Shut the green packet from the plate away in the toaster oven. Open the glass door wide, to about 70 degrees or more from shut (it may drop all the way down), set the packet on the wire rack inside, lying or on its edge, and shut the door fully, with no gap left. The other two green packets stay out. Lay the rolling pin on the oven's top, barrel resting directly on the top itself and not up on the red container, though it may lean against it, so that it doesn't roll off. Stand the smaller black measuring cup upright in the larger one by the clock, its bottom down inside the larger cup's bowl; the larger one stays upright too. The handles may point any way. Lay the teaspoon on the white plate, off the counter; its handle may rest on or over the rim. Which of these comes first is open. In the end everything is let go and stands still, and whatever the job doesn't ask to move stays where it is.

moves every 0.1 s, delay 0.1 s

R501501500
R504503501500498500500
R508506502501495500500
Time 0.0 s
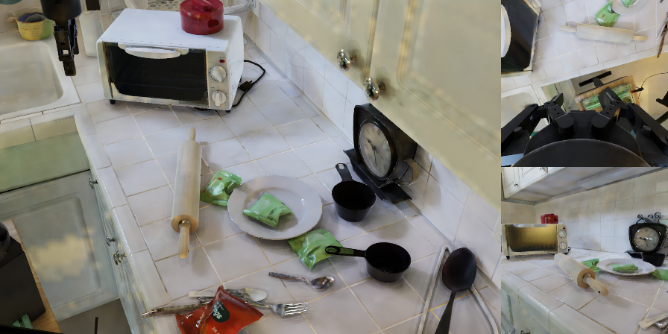C538 R404650525498600501516501401085

R514510503502492501500
R520515505503489501500
R525520505504486501500
R531524506504483501500
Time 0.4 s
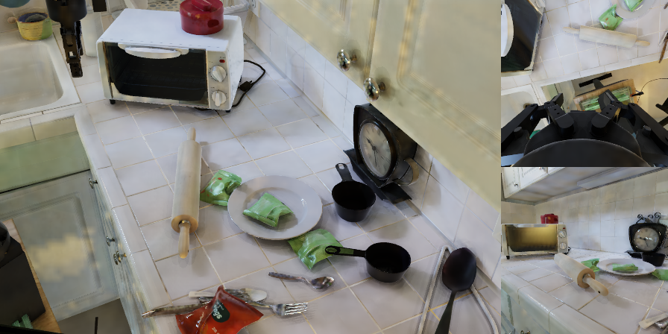C538 R408652526497600503523503403085

R535529506505479501500
R540533505506477501500
R543537504507474501500
R546540502507472500500
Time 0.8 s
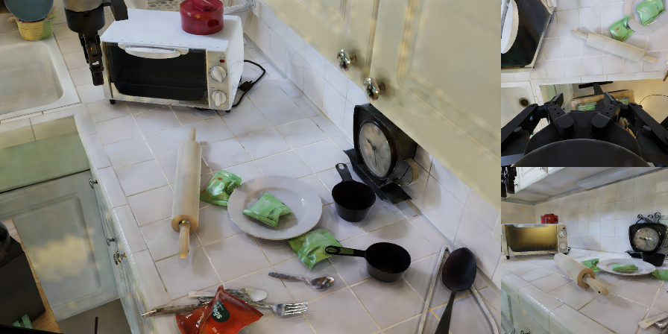C538 R417658528496600507539508408085

R548543500508471499500
R549545498508470498500
R550548496509469498500
R550549494509468497500
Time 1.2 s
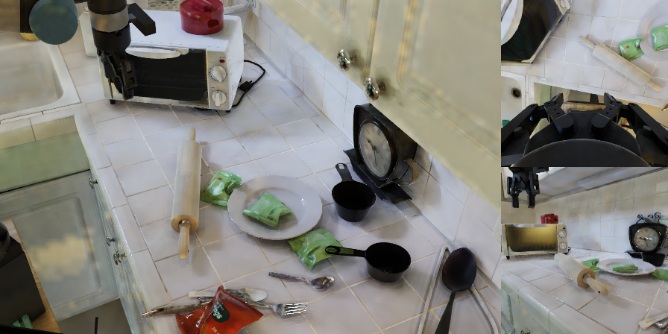C538 R429668528495599512561513422085

R549551491510467496500
R547551489510467495500
R545552487510467494500
R542551485510468493500
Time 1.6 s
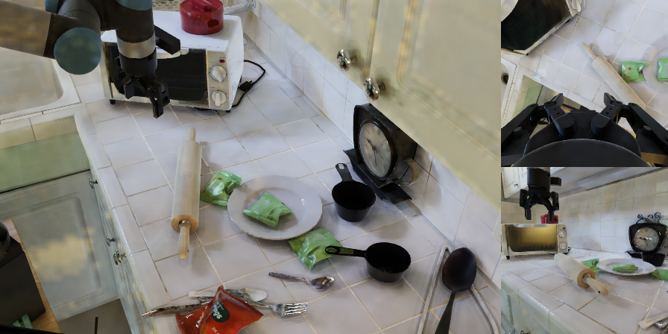C538 R441680526494598519580516442085

R540550483510468492500
R537549482509470491500
R533547481509471491500
R530544481508473491500
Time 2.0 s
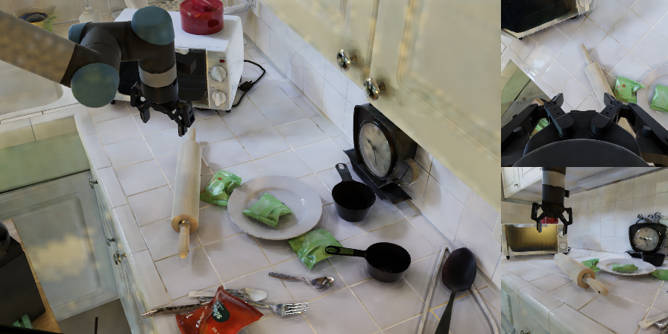C538 R451691522496597525593513467085

R526541482507475491500
R523538483507477491500
R519534484506479492500
R516530485505482492500
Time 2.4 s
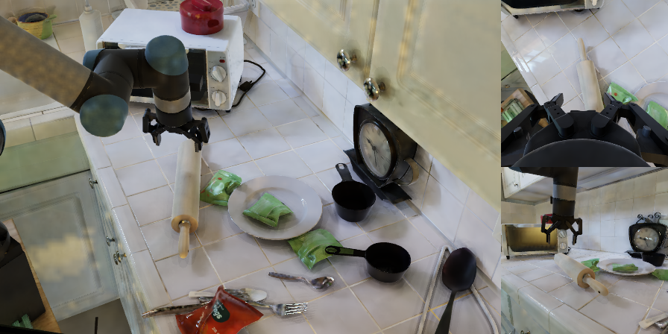C538 R457701518498595531599507488085

R512526487504485494500
R509521489503488495500
R506516492502491496500
R503511495502494498500
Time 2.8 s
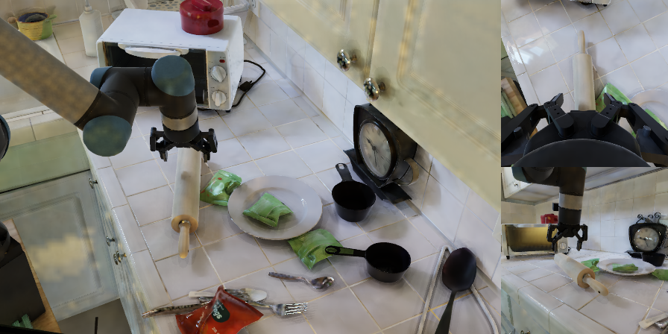C538 R461706515499594533600501500085

R501507497501497499500
R499504499
R498503499
R498502500
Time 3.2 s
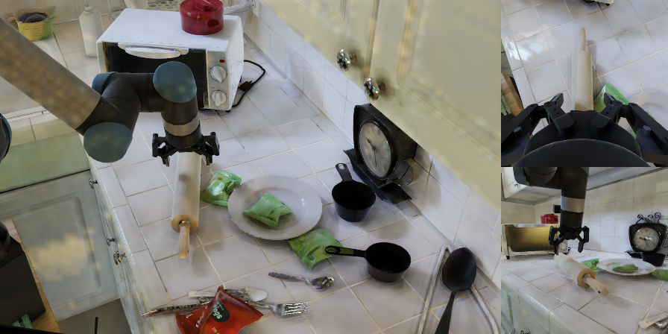C538 R461707514499594534600500503085

R498502500
R498502500
hold
hold
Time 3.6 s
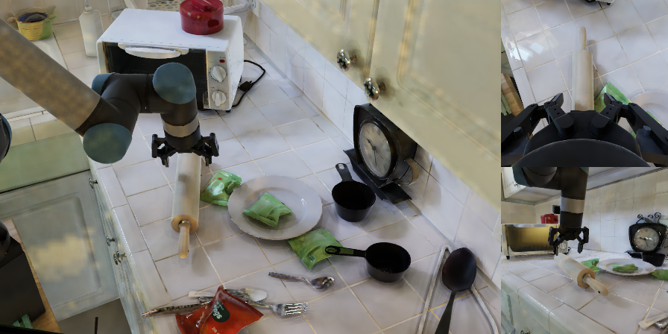C538 R461708514499594534600500503085

hold
hold
hold
R500504502500500500481
R499508504500500500481
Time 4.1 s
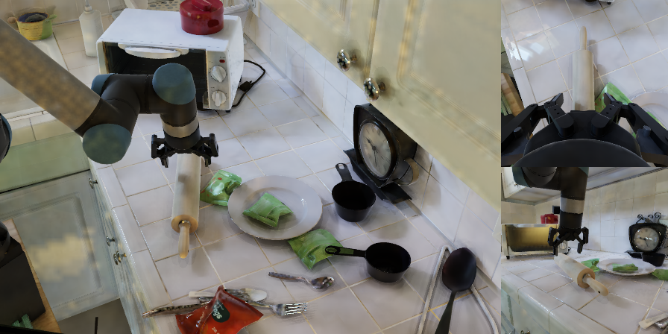C538 R461708514499594534600500503085

R499514504500500500481
R498518503
R498521502500500500494
R498523502
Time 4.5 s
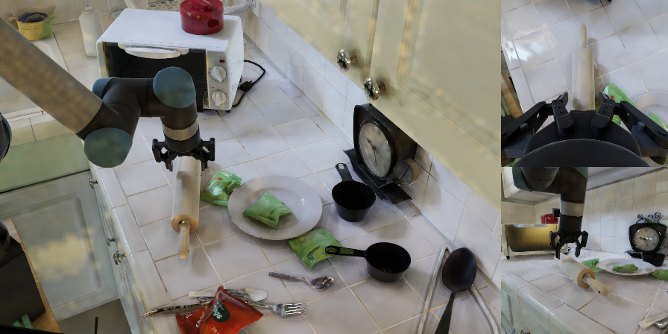C538 R460711515499594534600500502066

R498520502
R496520501
R494520501
R493517501
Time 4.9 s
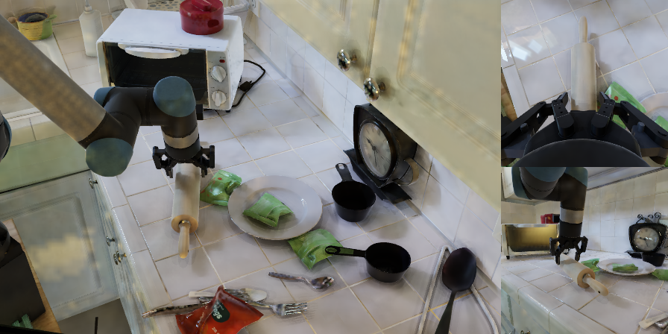C538 R460717515499594534600500502066

R495515501
R496513501
R498510501
R498508501
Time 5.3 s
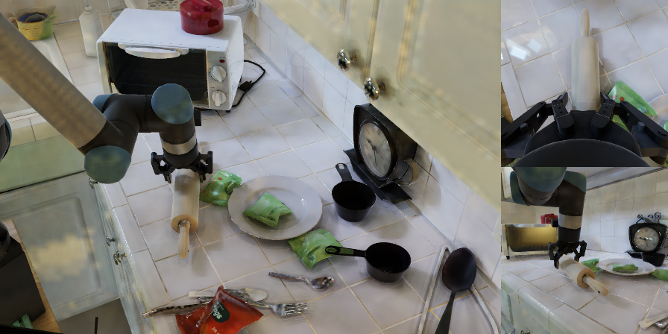C538 R459720515499594534600500502066

R499506501
R499504501
R499503501
R499502501
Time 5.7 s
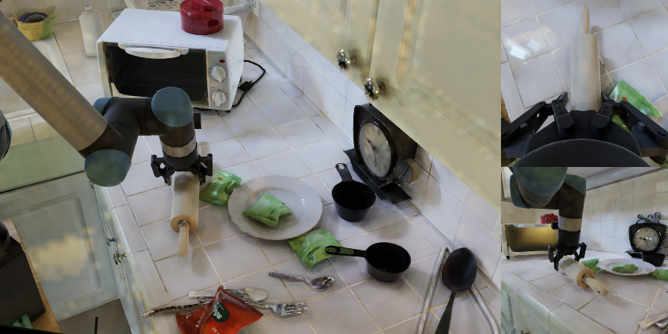C538 R459721515499594534600500502066

R499501501500500500460
R499501501500500500460
R499501501500500500460
hold
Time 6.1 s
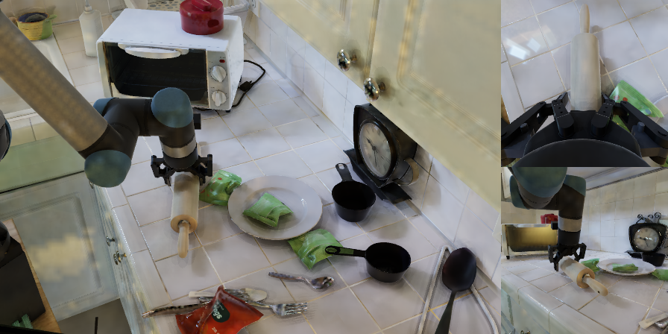C538 R459722515499594534600500502055

R500500500500500500460
R500500500500500500460
R500500500500500500460
hold
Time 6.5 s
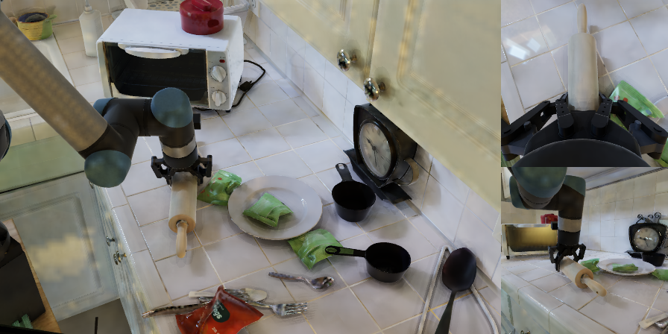C538 R459722515499594534600500502055

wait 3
R500494500
R500488500
R500482500
R501477500
R502474500
R503472500
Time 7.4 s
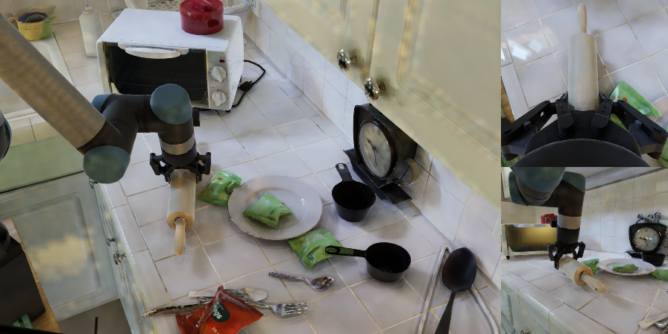C538 R458718515498594534600501502055

R503475500
R503481500
R503487500
R503491500
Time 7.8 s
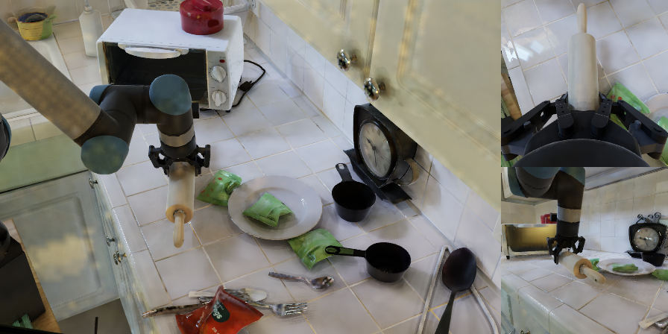C538 R458714515498594534600501502055

R503493500
R504495500
R503495500
R503497500
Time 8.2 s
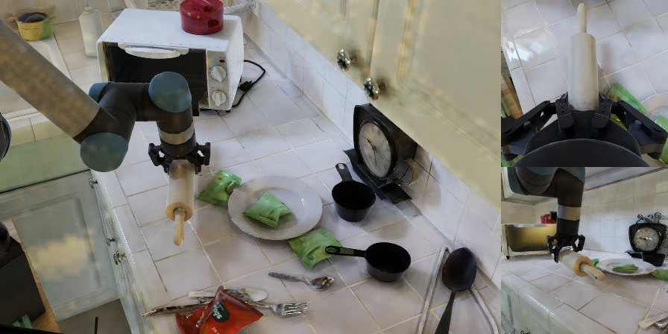C538 R458713515499594534600501502055

R502498500
hold
hold
hold
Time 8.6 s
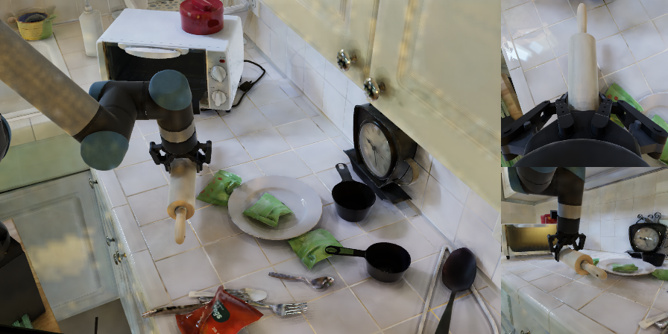C538 R459712515499594534600500502055

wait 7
R499500501499501501490
R499499503499503502490
R499497505498505502490
R500494508497508503490
R500491510496511503490
R501488513495513504490
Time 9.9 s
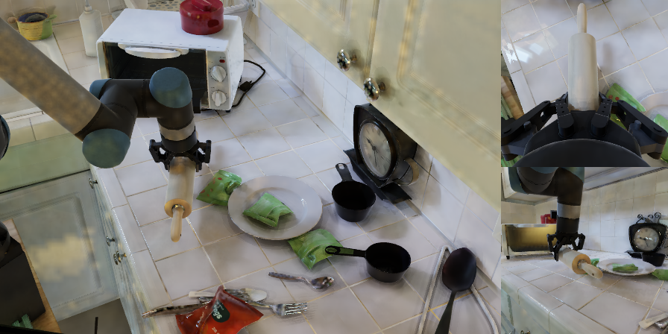C538 R458712517499595532600502497055

R501486515494515504490
R501483518493518504490
R500481520492520504490
R500478522492522504490
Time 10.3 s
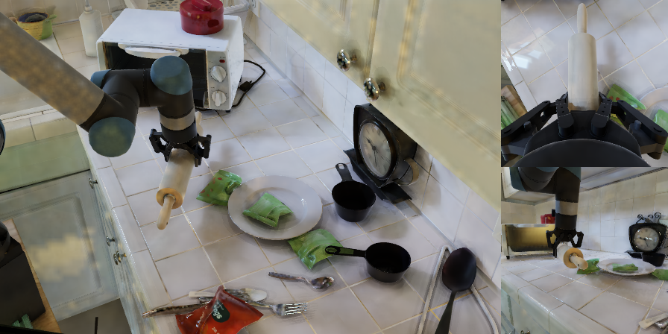C538 R458709520499596527598506484055

R499476524491524503490
R499474526491526502490
R498472528491527502490
R497469529491529501490
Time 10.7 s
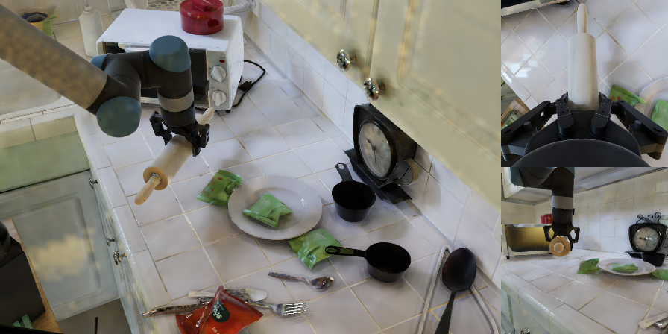C538 R458704526500598520593507464055

R495467531492530500490
R494465532492531498490
R493463533493531497490
R492462534494532496490
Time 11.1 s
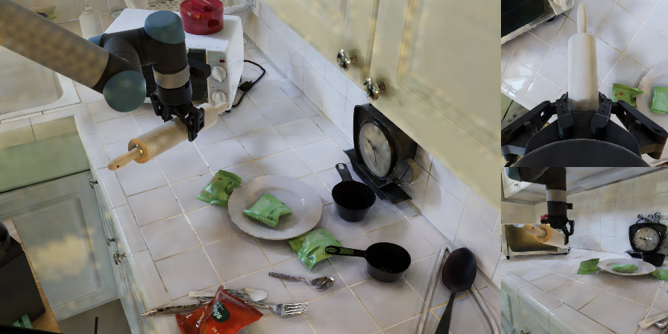C538 R456697534504599512581504441055

R490460535495532495490
R489459535496533494490
R488458535497533493490
R486457534498533492490
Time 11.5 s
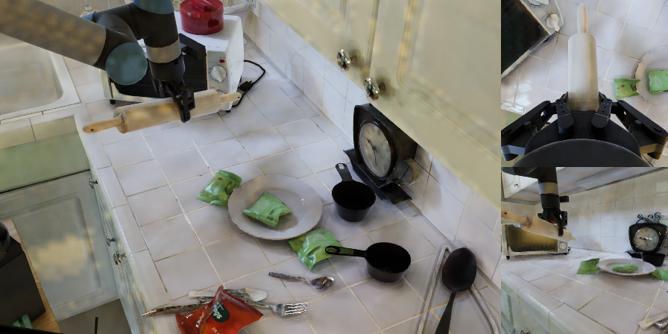C538 R454688542510599506562498421055

R485456534499532492490
R484456533500531491490
R483456532501530491490
R483457530502529490490
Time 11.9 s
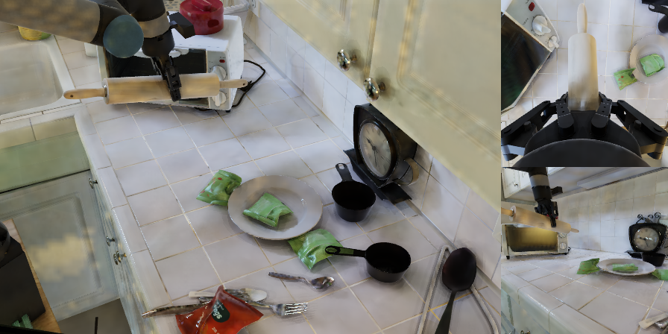C538 R450679550517599501538494408055

R483458528503528490490
R483460527503527490490
R483461525504525491490
R483463523504523491490
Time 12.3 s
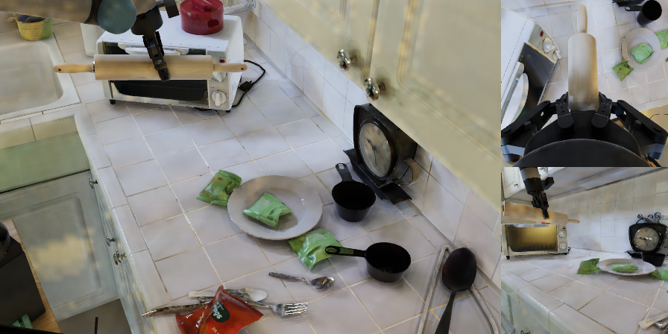C538 R446670557524597497515494401055

R484466520505521492490
R485469518505518492490
R487472515505516493490
R489476512504513494490
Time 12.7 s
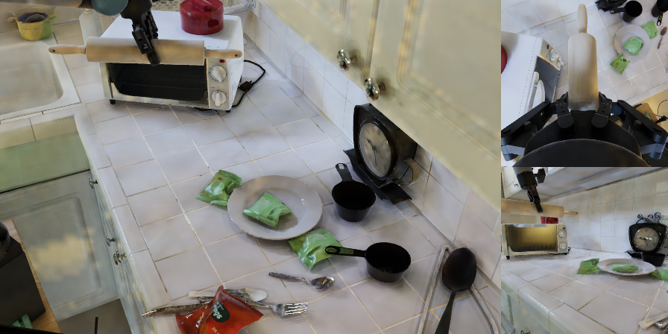C538 R442663562530595496498497400055

R492480510503510495490
R494484507502507496490
R497488504502504497490
R498491502501503498490
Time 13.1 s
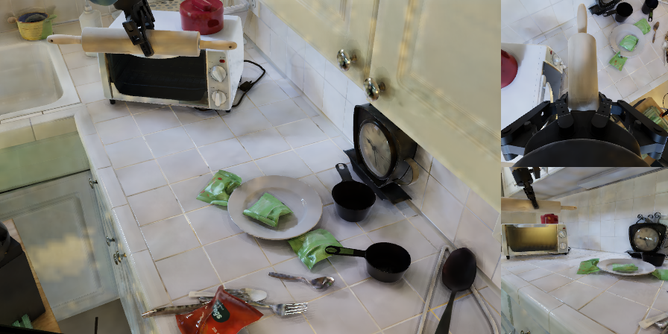C538 R440659565533594496490499401055

R500493501
R500494500
R501495500
R501496500
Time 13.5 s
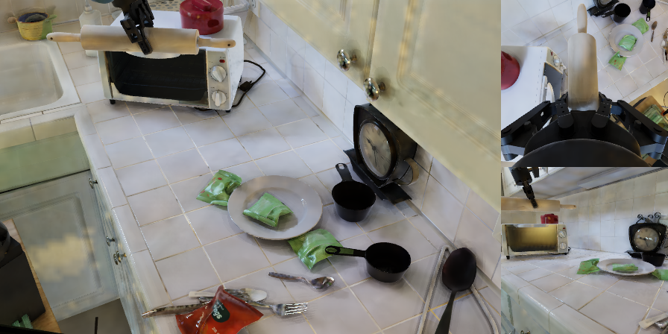C538 R439658565533594495489499401055

R501496500
R500497500
hold
hold
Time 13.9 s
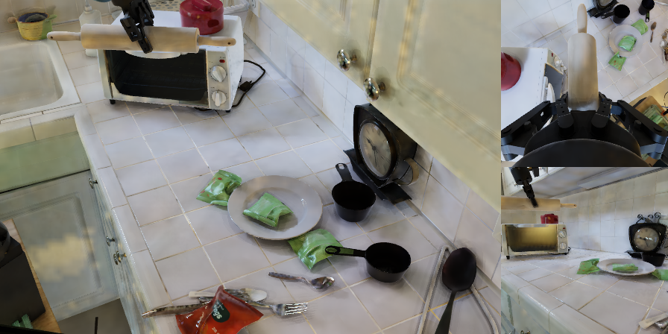C538 R440657565534594496488500401055

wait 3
R501501504
R502501515500503501490
R504501532501507502490
R505503553501512502490
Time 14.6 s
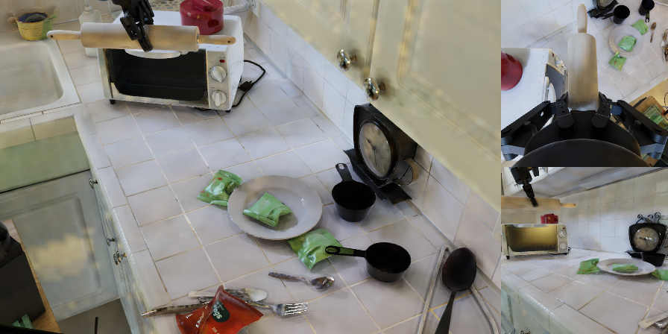C538 R440657567534594496487500401055

R504506572501517502490
R501511588500520502490
R495516599500523502490
R489522604499523501490
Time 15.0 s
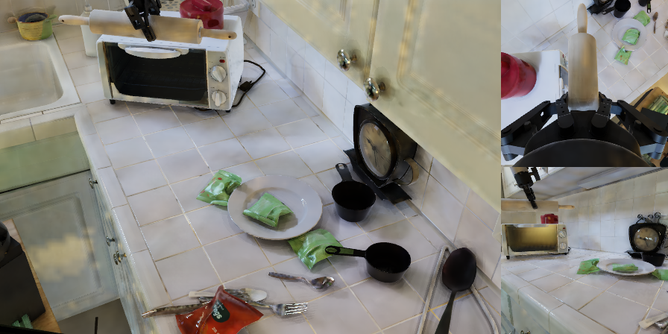C538 R441658584531595492473501404055

R483527602499523500490
R479529594499521499490
R478529579498518498490
R481525559499514498490
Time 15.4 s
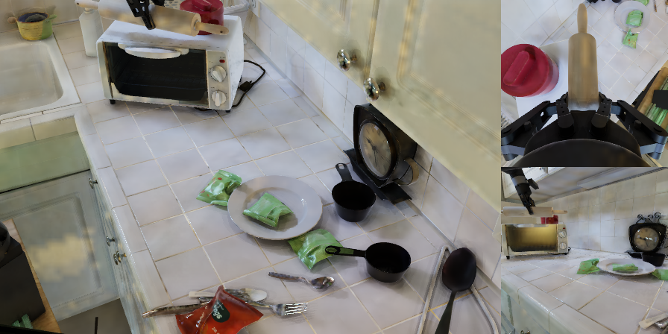C538 R437663608529595486456500410055

R487518538499509499490
R492513522499505499490
R496508511
R499506506
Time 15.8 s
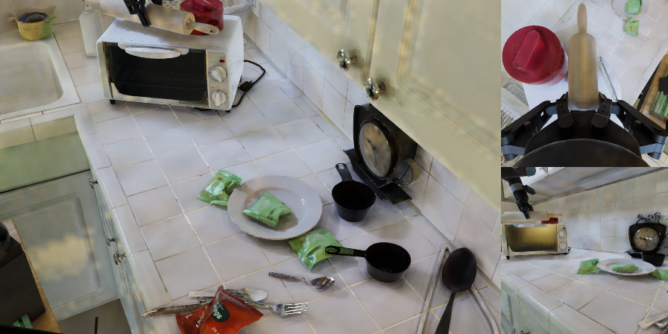C538 R434666617529594483449500414055

R500505503
R500504501
R500504500
R500503500
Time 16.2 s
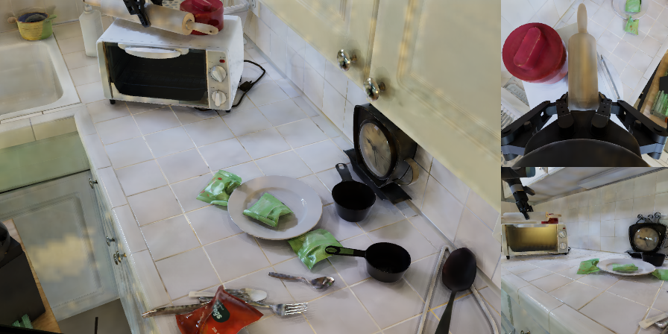C538 R434667618530594483449500414055

hold
hold
hold
R500505500
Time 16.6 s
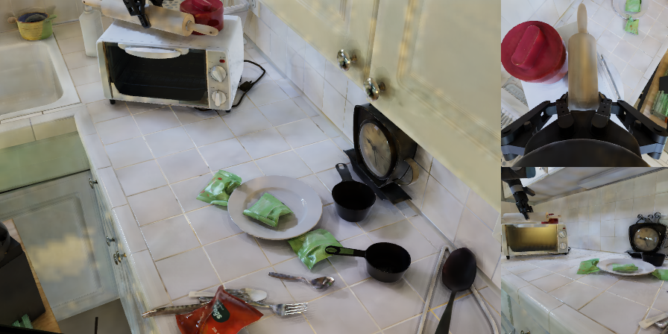C538 R434668618529594482449500414055

R500511500
R500511500
R500511500
R500508500
R500505500
